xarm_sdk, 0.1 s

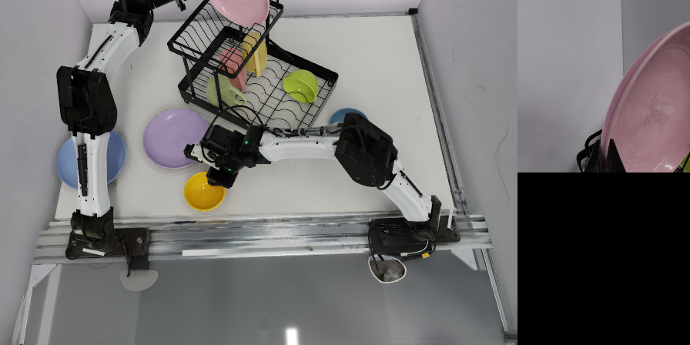R 169 124 47, 4 49 -87, -93 34 14, 40. L 594 123 334, 45 -89 4, -89 -45 -11, 6. Camera -240 3 1009, 40 0 -92, -4 -100 -2
right.set_servo_cartesian([168.6, 124.1, 46.8, 170.7, 27.9, -114.5])
right.set_gripper_position(352)
left.set_servo_cartesian([594.4, 122.8, 334.4, -71.5, -83.5, -171.9])
left.set_gripper_position(50)

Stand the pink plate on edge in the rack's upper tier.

right.set_servo_cartesian([171.5, 130.6, 45.4, 170.7, 29.2, -114.9])
right.set_gripper_position(209)
left.set_servo_cartesian([595.5, 127.1, 324.1, -71.2, -82.5, -172.0])
left.set_gripper_position(0)
